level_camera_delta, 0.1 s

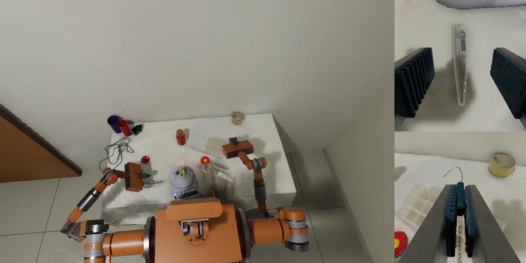R 186 1196 666, -19 56 81, 97 0 22, 5. L -331 1311 458, 56 82 13, 21 1 -98, 46. Camera 1376, -2 85 52, 100 2 0

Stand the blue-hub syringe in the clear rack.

R513491514508502501496 L500500500500500500501
